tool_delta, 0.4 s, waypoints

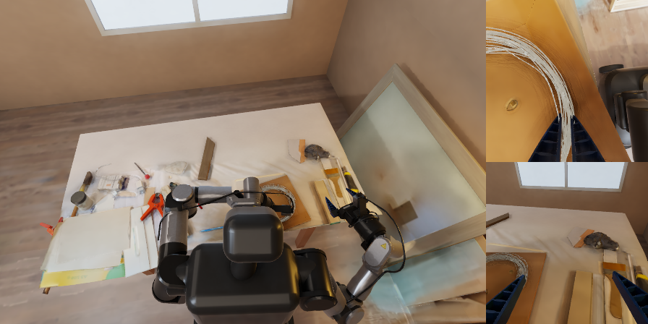R 393 988 503, -37 27 89, 92 -3 39, 101. L 127 1145 450, 42 91 -2, -6 0 -100, 9. Camera 1177, -1 82 57, 100 2 0

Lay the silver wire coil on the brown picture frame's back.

L498501505500500500491
